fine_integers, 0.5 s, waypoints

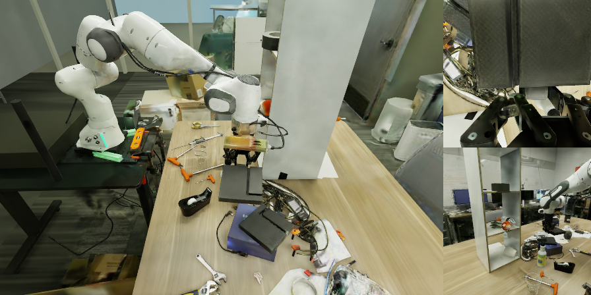R 647 -295 264, 0 0 -100, -99 14 0, 35. Camera 579 -1000 872, -1 80 -59, 100 1 0
64677,-29507,26442,20594,-23672,50,3488

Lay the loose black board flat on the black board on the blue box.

66942,-38045,21759,27061,-15727,72,38
